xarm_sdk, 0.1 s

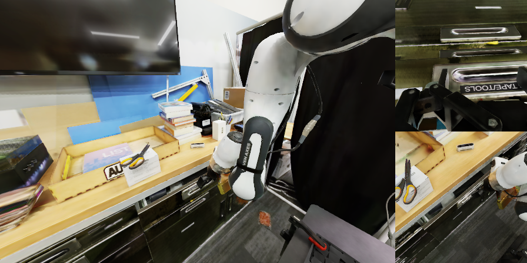R 548 68 230, 42 7 -91, -5 100 5, 88. Camera 157 360 717, 79 -49 -37, -54 -84 -4
arm.set_servo_cartesian([547.7, 68.4, 229.8, 177.0, 24.8, -178.2])
arm.set_gripper_position(847)

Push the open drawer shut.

arm.set_servo_cartesian([588.8, 69.8, 227.2, 177.6, 28.2, -177.6])
arm.set_gripper_position(850)
